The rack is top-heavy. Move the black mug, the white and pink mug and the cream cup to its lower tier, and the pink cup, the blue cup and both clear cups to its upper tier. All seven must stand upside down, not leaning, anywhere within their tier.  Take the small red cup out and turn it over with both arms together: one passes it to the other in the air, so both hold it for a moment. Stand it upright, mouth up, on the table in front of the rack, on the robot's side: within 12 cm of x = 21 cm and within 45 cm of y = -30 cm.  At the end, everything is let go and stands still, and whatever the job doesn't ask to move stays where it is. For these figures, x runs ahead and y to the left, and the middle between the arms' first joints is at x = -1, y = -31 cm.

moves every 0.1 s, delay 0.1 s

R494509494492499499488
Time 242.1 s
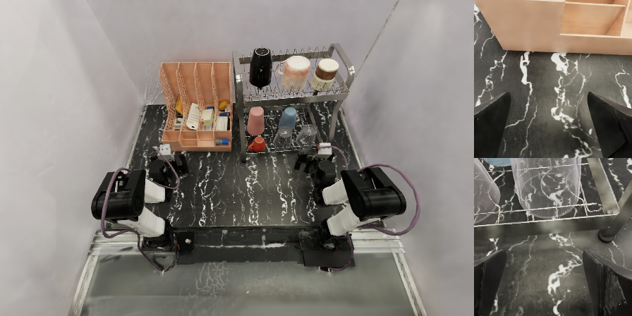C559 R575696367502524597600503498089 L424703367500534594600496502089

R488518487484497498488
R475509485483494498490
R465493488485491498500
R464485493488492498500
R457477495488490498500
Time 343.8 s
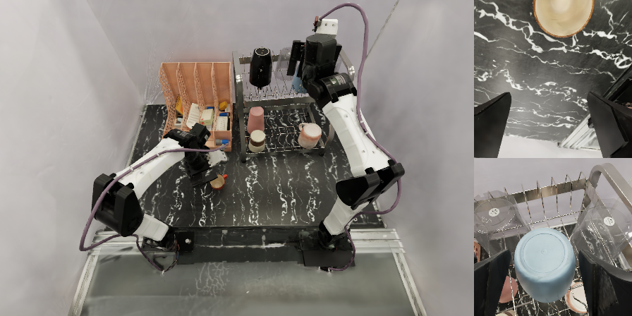C559 R558606402522523595597499477082 L455684335514599505534500406089

R500494501
R500493502503501501500
R500492501503501501500
R498489494504501500500
R497487488504501500500
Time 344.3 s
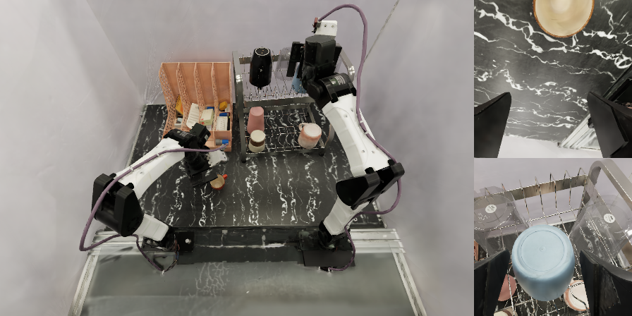C559 R559606402523523595597499476082 L455684335514599505534500406089

R495484476504501500500
R491481465503500500500
R479479465504496500500
R470481469503494500500
R473492480501494500500
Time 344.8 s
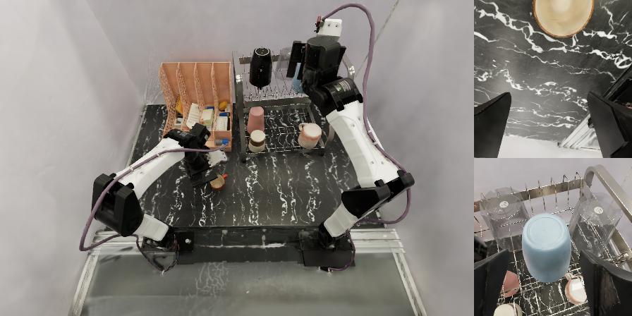C559 R554597391521516596598502478082 L455684335514599505534500406089

R466500492499492499500
R461503499499489498500
R456501501500488498500
R450501507501485499500
R447500513502484499500
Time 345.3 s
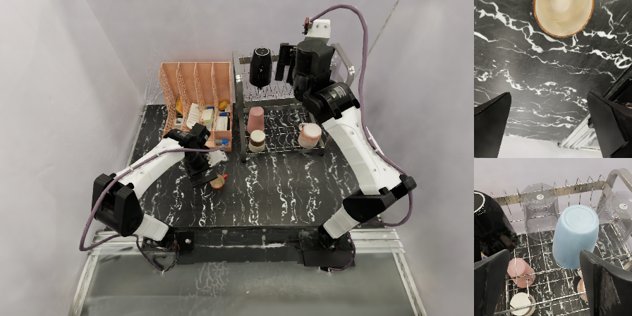C559 R541596388511515598599502489082 L455684335514599505534500406089

R448500516503483499500
R458498514503486499500
R463500514503487499500
R469500514503489499500
R470500514503489499500
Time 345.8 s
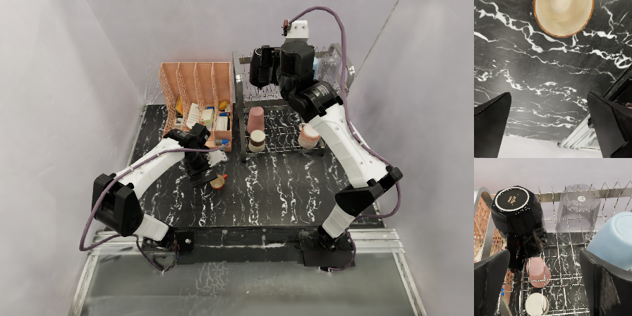C559 R530598393498514599600502501082 L455684335514599505534500406089

R471502514502490499500
R475501511502491499500
R478501509502492499500
R482501508502493499500
R483502508502494499500
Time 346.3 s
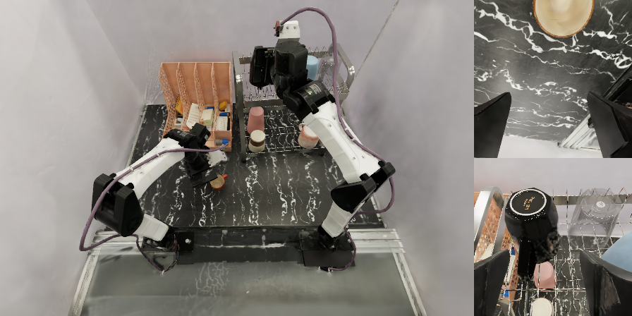C559 R525600396493514599600502507082 L455684335514599505534500406089

R484506510501494498500
R484510511500494498500
R484512511499495497500
R486511509499496497500
R489510508499496497500
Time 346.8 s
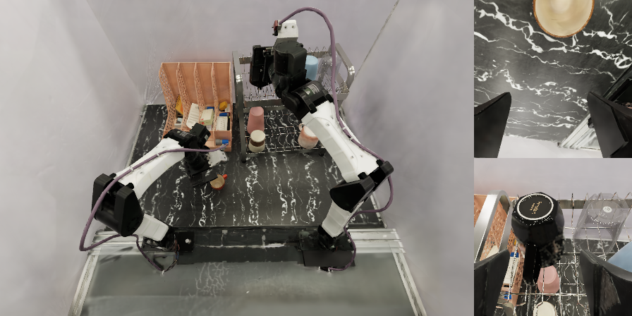C559 R524600397491513599600502509082 L455684335514599505534500406089

R490507506500496498500
R490505505500496498500
R491505505500496498500
R492506505500497498500
R494506504
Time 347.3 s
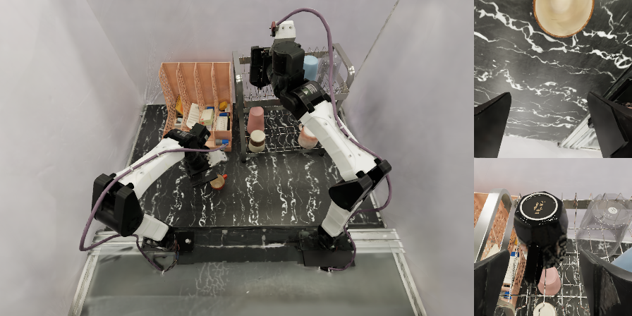C559 R522601398489513599599501511082 L455684335514599505534500406089

R496503503
hold
hold
hold
hold
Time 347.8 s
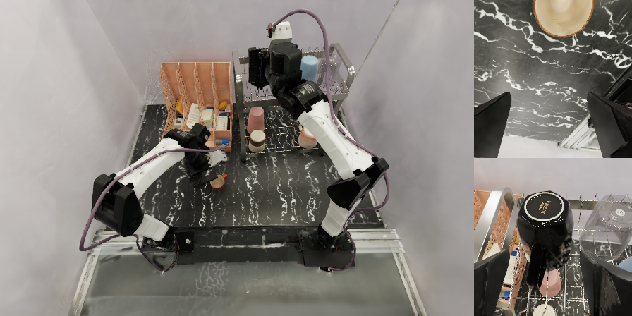C559 R521602399488513598599500512082 L455684335514599505534500406089

hold
R505502512499501500507
R508504522500502500507
R508503523500502500505
R508502524
R505494519
R503489517503501502500
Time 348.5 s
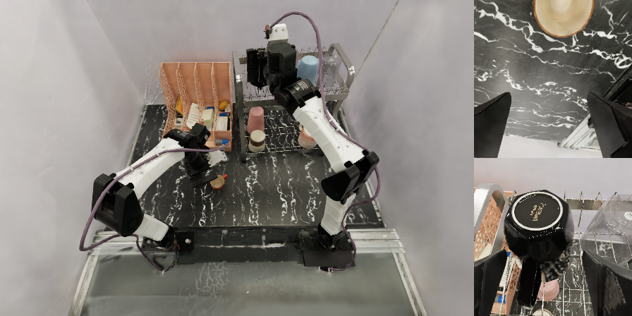C559 R521607407489515598599499511088 L455684335514599505534500406089

R504490514
R504493511
R503495508
R502494506500500500500
R501495505
